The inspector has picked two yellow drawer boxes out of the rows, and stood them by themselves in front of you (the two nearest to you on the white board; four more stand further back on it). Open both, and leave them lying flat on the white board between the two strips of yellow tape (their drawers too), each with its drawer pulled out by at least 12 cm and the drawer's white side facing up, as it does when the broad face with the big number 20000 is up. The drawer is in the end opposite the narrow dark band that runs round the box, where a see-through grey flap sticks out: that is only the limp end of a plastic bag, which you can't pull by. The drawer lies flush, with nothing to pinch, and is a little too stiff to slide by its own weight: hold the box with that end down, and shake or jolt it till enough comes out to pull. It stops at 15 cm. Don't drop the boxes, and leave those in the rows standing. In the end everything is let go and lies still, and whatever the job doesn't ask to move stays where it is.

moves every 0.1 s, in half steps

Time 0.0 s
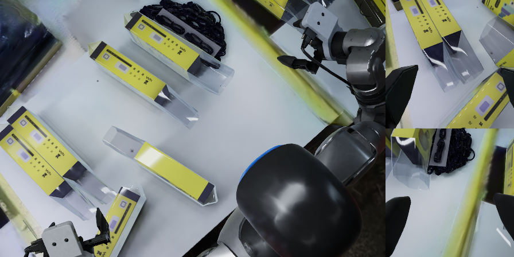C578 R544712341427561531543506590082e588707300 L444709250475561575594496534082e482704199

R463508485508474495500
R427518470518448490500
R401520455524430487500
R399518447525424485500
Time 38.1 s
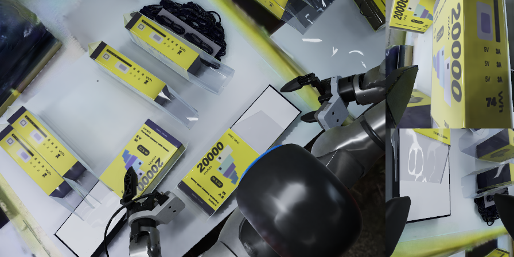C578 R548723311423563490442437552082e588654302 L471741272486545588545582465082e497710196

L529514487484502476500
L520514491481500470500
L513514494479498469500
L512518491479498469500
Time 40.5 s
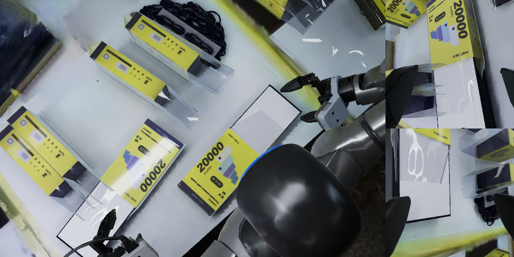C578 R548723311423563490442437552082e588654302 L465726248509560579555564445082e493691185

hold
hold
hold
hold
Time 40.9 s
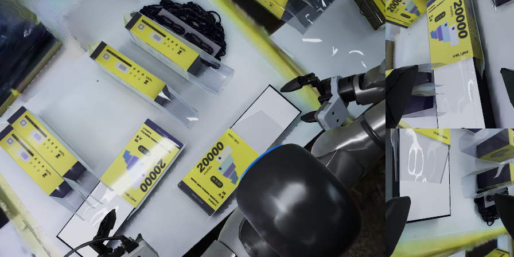C578 R548723311423563490442437552082e588654302 L465726248509560579555563445082e493691185

hold
hold
hold
hold
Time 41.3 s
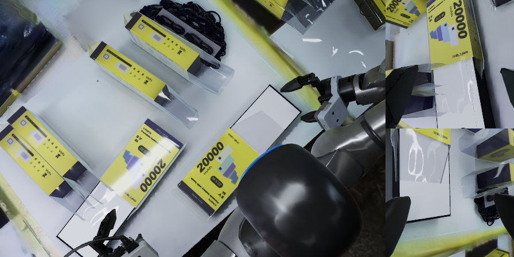C578 R549723311423563490442437552082e588654302 L466726248509560579555563445082e493691185

hold
hold
hold
hold
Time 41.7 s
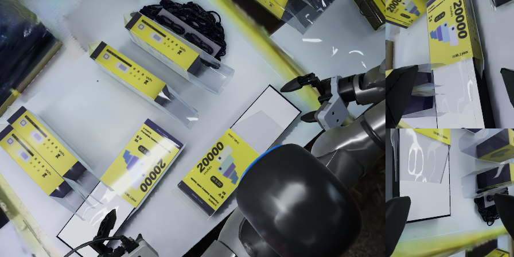C578 R548723311423563490442437552082e588654302 L466726248509560579555563445082e493691185

done
